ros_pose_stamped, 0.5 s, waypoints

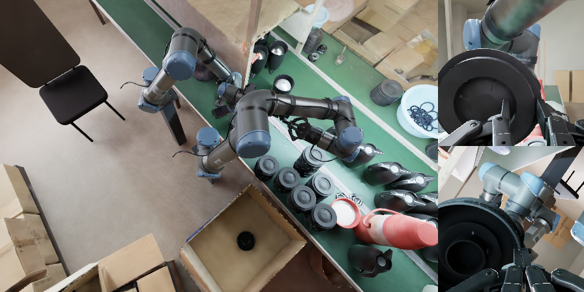R 299 -464 425, -23 96 -19, -77 -29 -56, 2. L 292 -415 451, 27 -94 19, -96 -28 1, 30. Camera -242 -622 1361, 23 27 -94, 76 -65 0
right_pose: {position: {x: 0.2985, y: -0.4641, z: 0.4254}, orientation: {x: -0.721, y: 0.274, z: 0.358, w: 0.527}}
right_gripper: {position: 0.0021}
left_pose: {position: {x: 0.2921, y: -0.4149, z: 0.4509}, orientation: {x: 0.510, y: -0.380, z: 0.616, w: 0.466}}
left_gripper: {position: 0.0301}

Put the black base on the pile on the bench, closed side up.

right_pose: {position: {x: 0.2985, y: -0.4640, z: 0.4256}, orientation: {x: -0.720, y: 0.274, z: 0.358, w: 0.527}}
right_gripper: {position: 0.0001}
left_pose: {position: {x: 0.2926, y: -0.4186, z: 0.4510}, orientation: {x: 0.510, y: -0.381, z: 0.615, w: 0.465}}
left_gripper: {position: 0.0306}
